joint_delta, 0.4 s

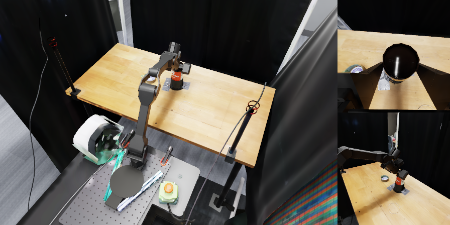R joints 11 130 111 -29 0 0, 590 112 137, 66 12 -74, 18 -98 0, 66. Camera -377 -386 1031, 55 32 -77, 50 -87 0

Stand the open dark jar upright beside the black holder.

R496497643366501499460
